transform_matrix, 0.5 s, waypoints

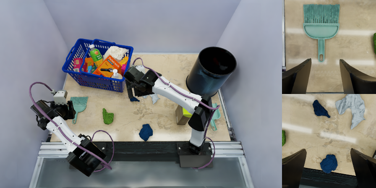R 268 8 205, 48 11 -87, 22 -98 0, 88. L 186 414 138, 71 1 -71, 2 -100 1, 55. Camera -163 9 978, 48 -1 -88, 0 -100 1
right matrix: 0.849 0.217 0.482 0.268 0.189 -0.976 0.106 0.008 0.494 0.001 -0.870 0.205; gripper: 0.088
left matrix: 0.708 0.021 0.706 0.186 0.024 -1.000 0.006 0.414 0.706 0.013 -0.708 0.138; gripper: 0.055

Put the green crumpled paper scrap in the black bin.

right matrix: 0.840 0.207 0.502 0.248 0.189 -0.978 0.087 0.068 0.509 0.022 -0.861 0.175; gripper: 0.089
left matrix: 0.687 0.010 0.727 0.190 0.014 -1.000 0.001 0.412 0.726 0.010 -0.687 0.158
